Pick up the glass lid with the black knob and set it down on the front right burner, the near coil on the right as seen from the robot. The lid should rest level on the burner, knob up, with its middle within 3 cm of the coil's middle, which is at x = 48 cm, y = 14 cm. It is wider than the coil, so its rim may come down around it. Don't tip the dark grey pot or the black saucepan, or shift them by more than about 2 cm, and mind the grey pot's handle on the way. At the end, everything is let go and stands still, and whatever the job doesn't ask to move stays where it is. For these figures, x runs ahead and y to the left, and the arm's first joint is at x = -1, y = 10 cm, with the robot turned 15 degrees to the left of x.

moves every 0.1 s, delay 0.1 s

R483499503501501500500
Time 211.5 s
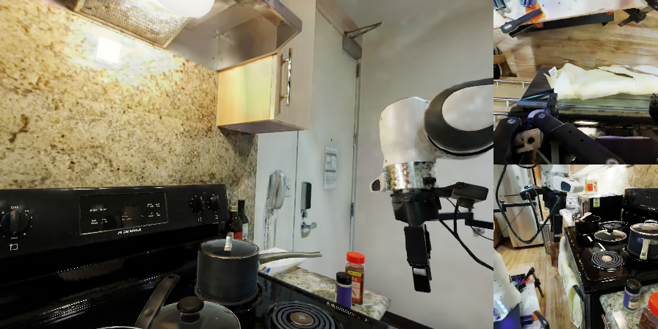C499 R581552361505598482440489421089e672462301

R466498505
R441496509503502501500
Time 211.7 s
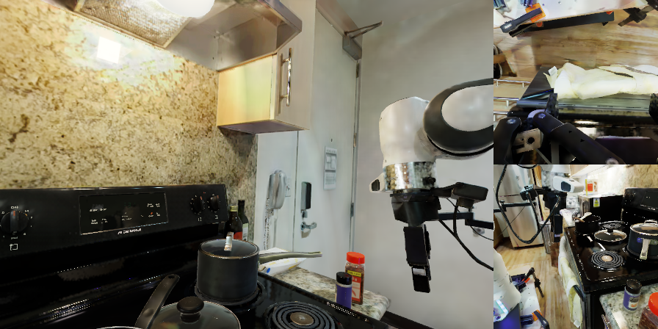C499 R580552361505598483440489421089e671461302

R422495512504503500500
R410495515504503499500
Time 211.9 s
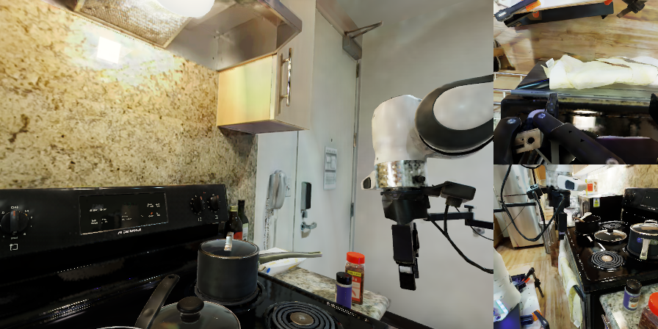C499 R573552362503599485440490421089e667459305

R404497516503504499500
R401499518503504499500
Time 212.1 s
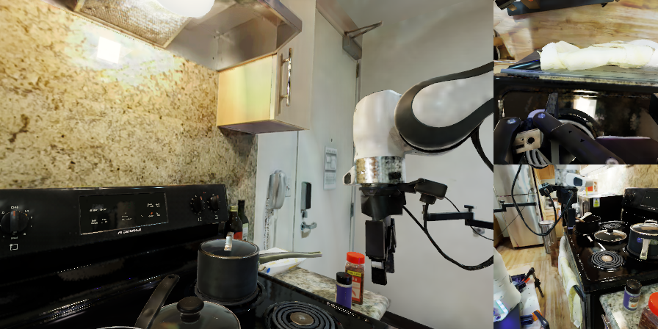C499 R561550364502599488439492421089e659455309

R401500518503504499500
R400500518503504499500
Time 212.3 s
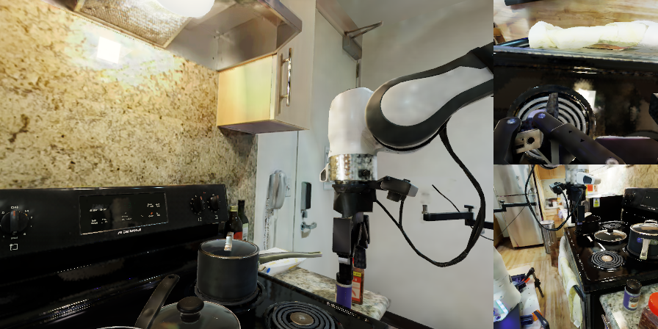C499 R548550366502600490438493422089e648451315

R400500518503505499500
R399501518503505500500
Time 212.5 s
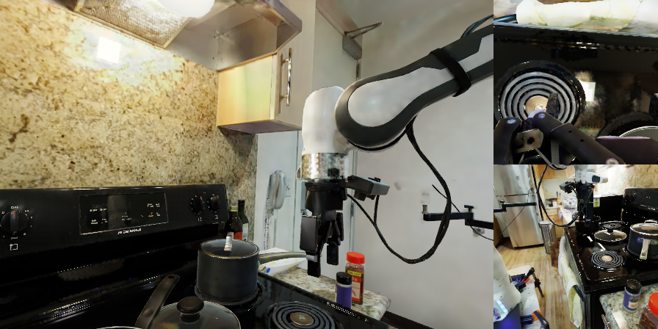C499 R535550368502600492437495422089e637450320

R399502518504505500500
R400505519504504500500
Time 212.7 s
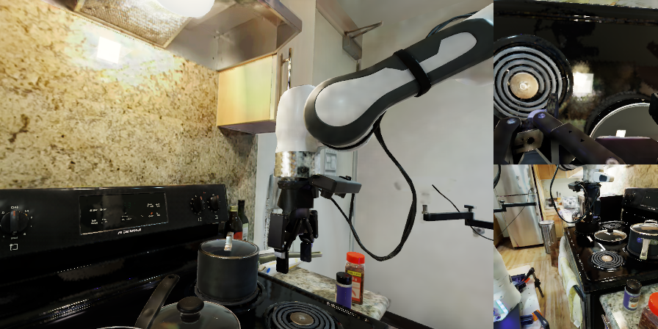C499 R521550370501600494436496424089e626450325

R401506520505504500500
R405509521505504500500
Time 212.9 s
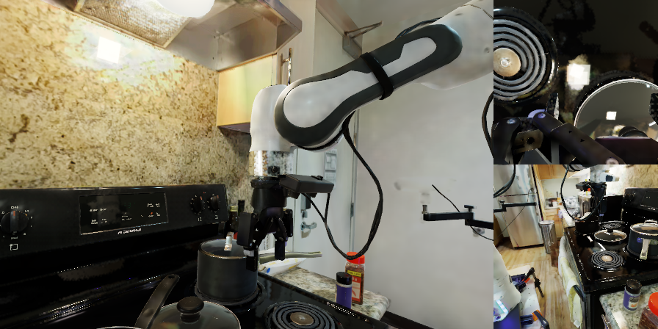C499 R508550371500600495435496424089e615452329

R409512520505504499500
R423514518504503499500
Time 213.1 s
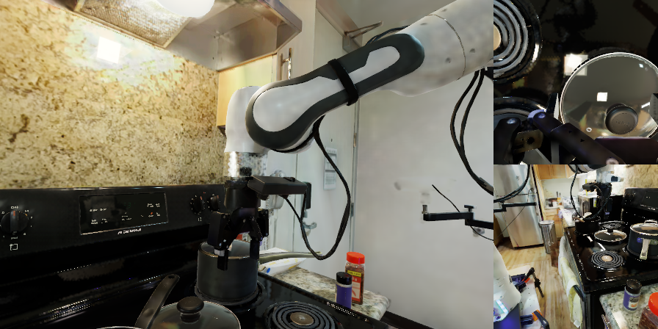C499 R495551373499600497434497425089e605456333

R437515515502502498500
R461510511501501497500
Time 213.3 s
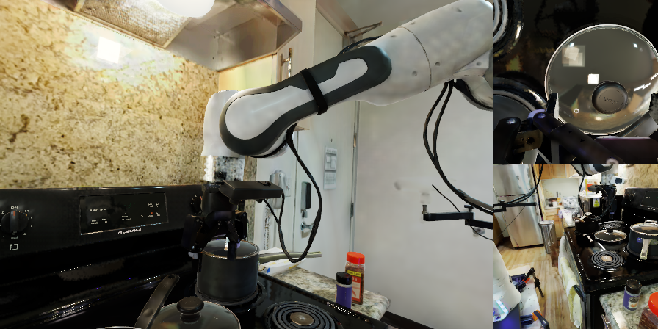C499 R484554375498600499433498426089e596460336

R478503509501501497500
R491498506501502497500
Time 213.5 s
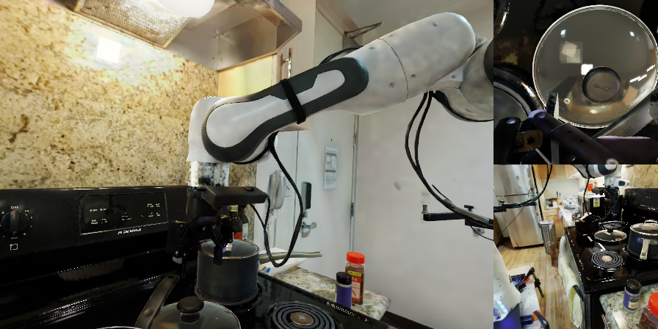C499 R478557377498600499433498426089e590464338

R497494504501502498500
R500494502501501498500
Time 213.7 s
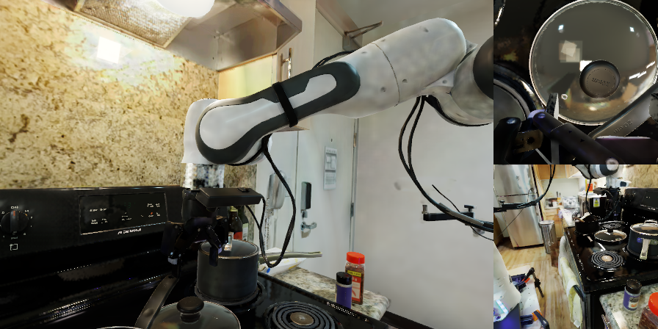C499 R476557377498600499433498426089e589465339

R502495502
R501498501
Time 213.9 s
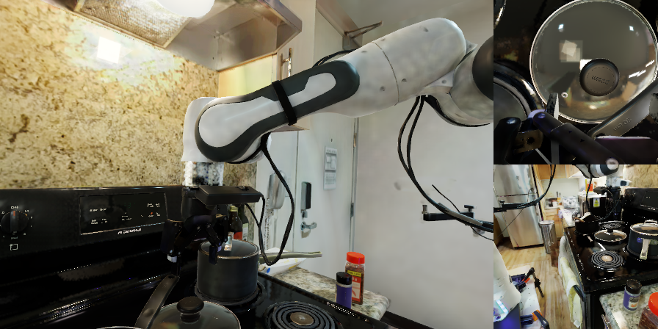C499 R476556378499600499433498426089e588465339

R501500501
hold
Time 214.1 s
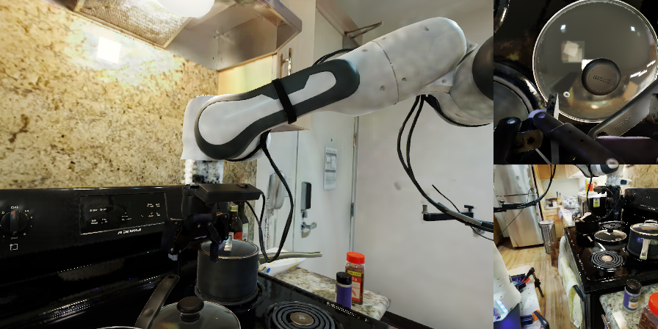C499 R476555378500600499432499426089e588465339

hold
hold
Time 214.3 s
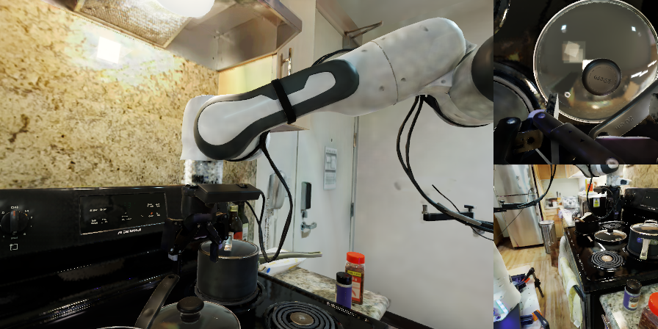C499 R476555378500600499432500426089e588466339

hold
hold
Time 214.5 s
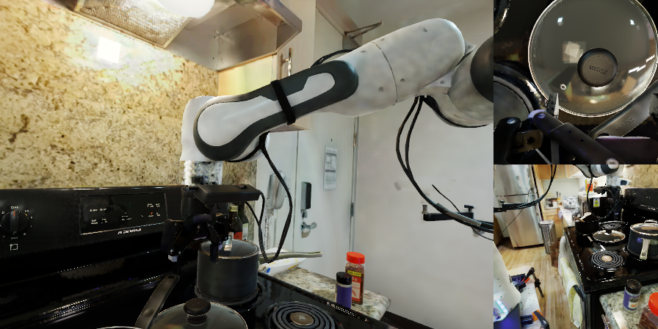C499 R476556378500600499432500426089e588466339

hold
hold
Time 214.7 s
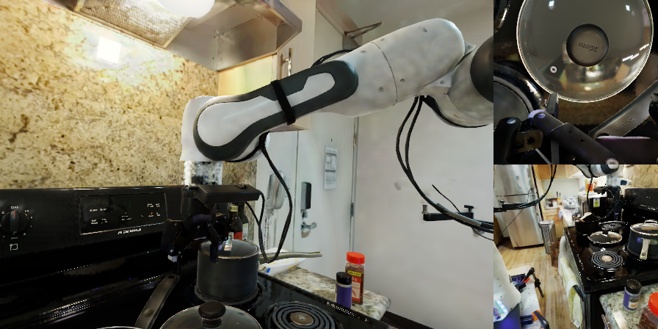C499 R476556378500600499432500426089e588466339

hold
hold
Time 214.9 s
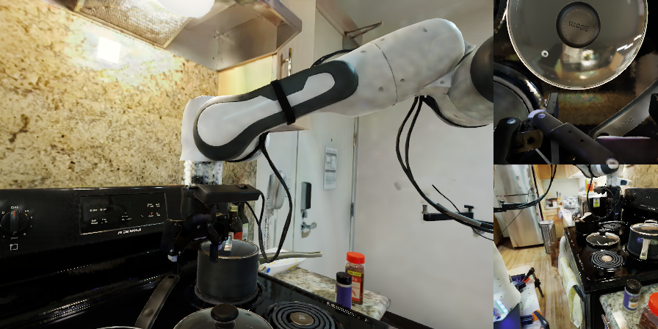C499 R476556378500600499432500426089e588466339

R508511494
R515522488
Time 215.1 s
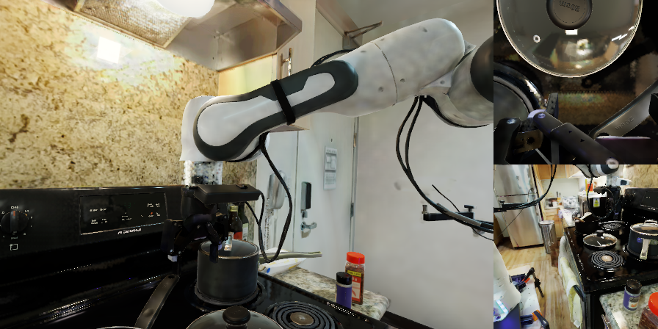C499 R476556378500600499432500426089e588466339

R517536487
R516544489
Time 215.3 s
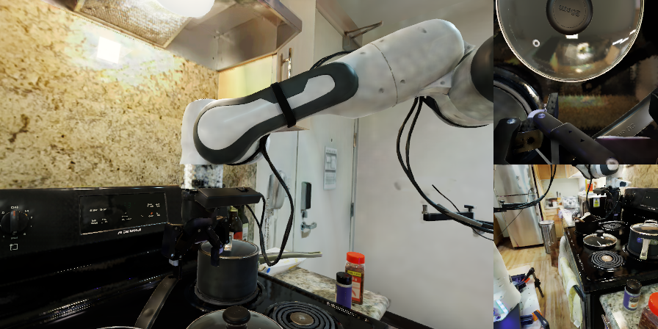C499 R477559377501600499433500426089e588466339

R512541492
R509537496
